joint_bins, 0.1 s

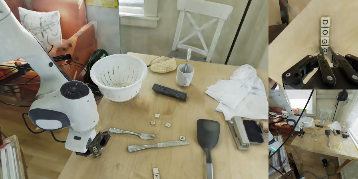R joints 34 16 -22 -158 42 171 60, 359 11 16, -1 1 -100, 100 1 -1, 17. Camera 318 -369 680, 36 63 -69, 85 -53 -3

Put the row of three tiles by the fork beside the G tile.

128 128 128 128 128 128 128 0
